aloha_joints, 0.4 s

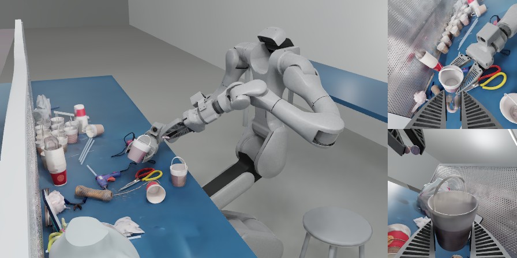R joints -77 -25 -18 -73 7 36 35, 348 -18 152, 59 80 8, 70 -56 44, 66. L joints 77 64 8 -152 -17 53 -34, 246 57 247, 62 -56 -55, -76 -26 -59, 26. Base. Camera 773 1458 818, -39 -85 -34, -91 42 0
[1.342, 1.112, 0.133, -2.657, -0.305, 0.923, -0.590, 0.22, -1.348, -0.434, -0.317, -1.280, 0.129, 0.633, 0.604, 0.55, 0.000, 0.000, 0.000]

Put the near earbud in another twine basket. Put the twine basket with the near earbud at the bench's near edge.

[1.301, 1.101, 0.194, -2.643, -0.288, 0.924, -0.579, 0.19, -1.302, -0.416, -0.342, -1.215, 0.127, 0.681, 0.642, 0.52, 0.000, 0.000, 0.000]
